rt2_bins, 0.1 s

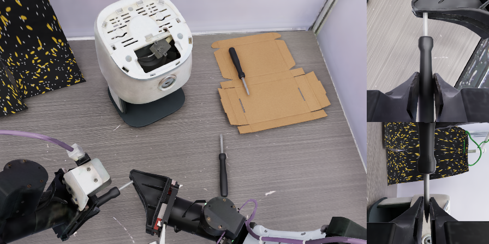R 227 48 202, 33 94 3, 2 -4 100, 6. L 173 123 216, 43 -64 -64, -83 -56 0, 20. Camera -2 2 866, 47 -7 -88, -3 -100 7

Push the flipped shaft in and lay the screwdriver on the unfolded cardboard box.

0 128 129 128 128 128 122 255 128 129 128 129 128 129 255
